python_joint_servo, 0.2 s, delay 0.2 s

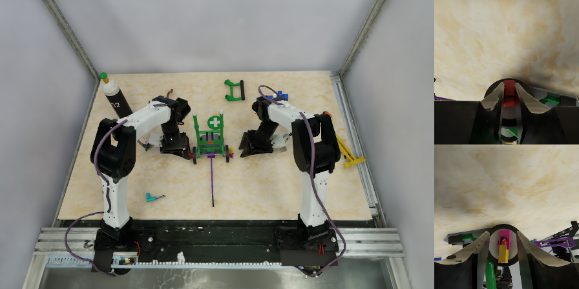R joints 18 118 83 -61 -20 101, 322 -111 36, -20 31 -93, -98 -11 18, 34. L joints -25 119 89 -72 7 -118, 305 110 39, -24 -2 -97, 97 6 -24, 14. Camera -158 -46 946, 49 4 -87, 1 -100 -4
right.servo_j([0.318, 2.060, 1.444, -1.058, -0.349, 1.758])
right.gripper.move(0.034)
left.servo_j([-0.436, 2.076, 1.560, -1.262, 0.117, -2.054])
left.gripper.move(0.014)

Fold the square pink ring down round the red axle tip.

right.servo_j([0.331, 2.020, 1.476, -1.058, -0.289, 1.660])
left.servo_j([-0.410, 2.077, 1.556, -1.262, 0.110, -2.023])
left.gripper.move(0.000)
